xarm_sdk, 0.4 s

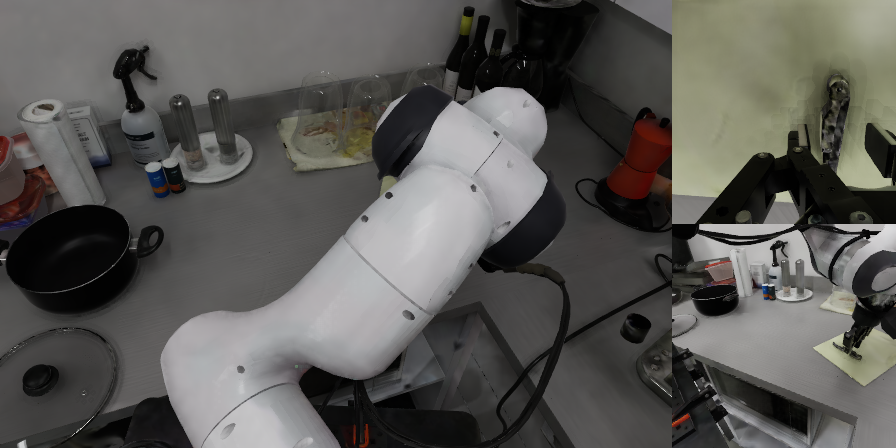R 614 -250 32, 2 18 -98, -100 7 -1, 46. Camera -176 -84 874, 69 2 -73, 3 -100 0
arm.set_servo_cartesian([614.3, -249.8, 31.6, -179.5, 10.4, -93.7])
arm.set_gripper_position(444)

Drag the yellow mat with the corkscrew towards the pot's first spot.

arm.set_servo_cartesian([616.4, -247.4, 21.2, -180.3, 10.7, -93.5])
arm.set_gripper_position(448)
